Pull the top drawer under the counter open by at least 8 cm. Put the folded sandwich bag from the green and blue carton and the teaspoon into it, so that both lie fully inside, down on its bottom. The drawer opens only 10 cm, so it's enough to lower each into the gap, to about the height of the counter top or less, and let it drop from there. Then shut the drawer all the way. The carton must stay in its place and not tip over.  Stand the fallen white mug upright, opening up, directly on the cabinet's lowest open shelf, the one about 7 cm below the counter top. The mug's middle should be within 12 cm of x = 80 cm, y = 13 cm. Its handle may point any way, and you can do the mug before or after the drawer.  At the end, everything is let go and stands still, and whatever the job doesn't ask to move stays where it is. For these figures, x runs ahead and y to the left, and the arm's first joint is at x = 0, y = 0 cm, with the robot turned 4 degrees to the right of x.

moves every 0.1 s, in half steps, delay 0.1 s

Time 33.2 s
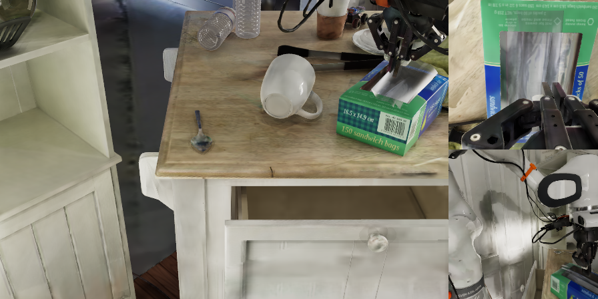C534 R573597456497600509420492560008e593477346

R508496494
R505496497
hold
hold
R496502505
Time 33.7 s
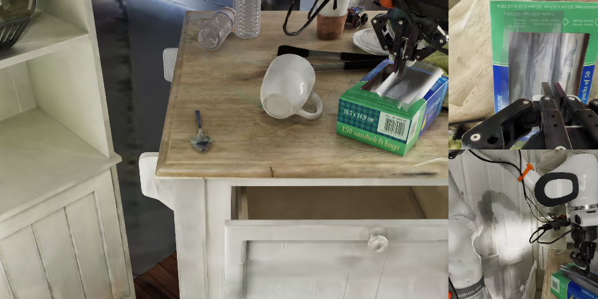C534 R575596455498600510420493560008e593477344

R496504505
R499504504
R501504504
R501502504
R501502504
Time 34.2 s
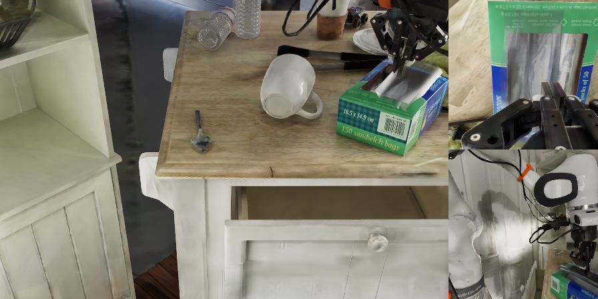C534 R575596455498599510421493560008e593477343

R499502504
R499502504
hold
hold
hold
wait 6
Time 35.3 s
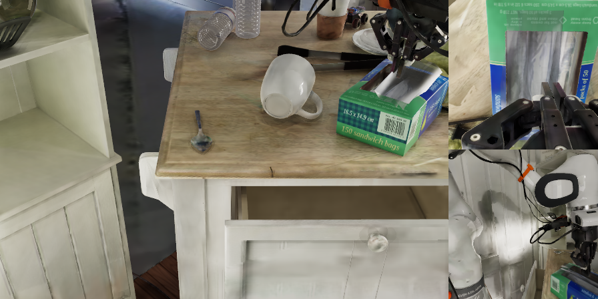C534 R575596456499599510421493560008e593477344

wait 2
R499482498498494501492
R499464498496488501492
R496442491493476502492
R492422485491466504492
R480432469490456506492
R469450456487450509492
R459472445487446511492
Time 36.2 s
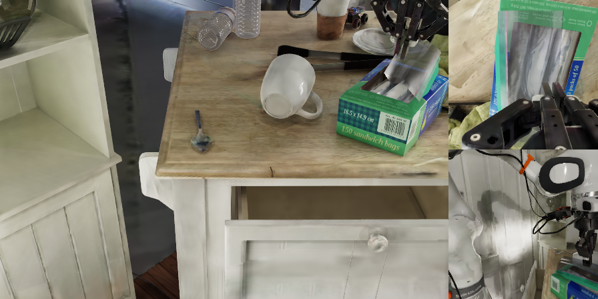C534 R574587455499600506412496547008e594477342

R454484441485444510492
R454490441485444510492
R452490441485442510492
R454488441485442510492
R454486441485444510492
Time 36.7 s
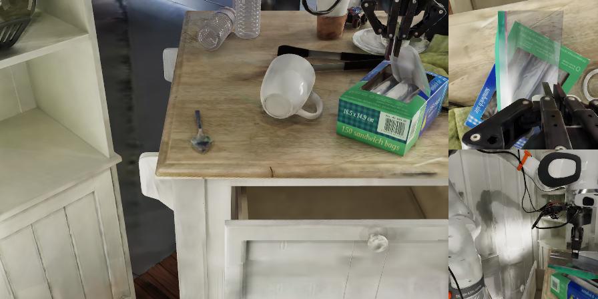C534 R568585448496600497402497519008e596478339

R456486442485444510492
R456486442484444512492
R456486442484444512492
R456488442484444512492
R456490442486444513492
